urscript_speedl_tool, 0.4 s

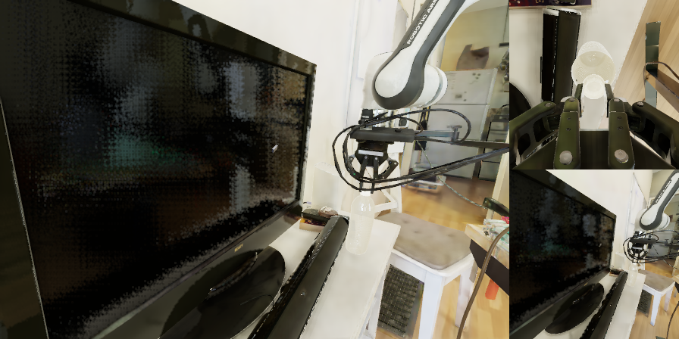R 319 219 675, -1 100 1, 94 1 -35, 25. Camera 434, 0 25 97, 100 -2 0

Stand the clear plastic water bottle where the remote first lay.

speedl(in_tool([0.000, 0.001, -0.002, 0.00, 0.00, 0.00]), a=5)
rq_move(254)
